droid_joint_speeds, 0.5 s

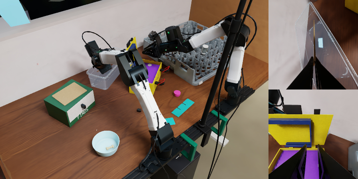R joints 20 99 57 20 -13 -6, 469 -56 193, 79 50 -36, 54 -84 0, 25. L joints -3 134 110 -25 30 81, 595 141 118, 55 -52 -65, -79 -8 -61, 3. Camera -356 698 881, 58 -48 -66, -63 -77 0

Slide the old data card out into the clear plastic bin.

[0.00, 0.00, 0.00, 0.00, 0.00, 0.00, 0.74, 0.00, 0.02, 0.04, -0.03, 0.00, 0.01, 0.69]
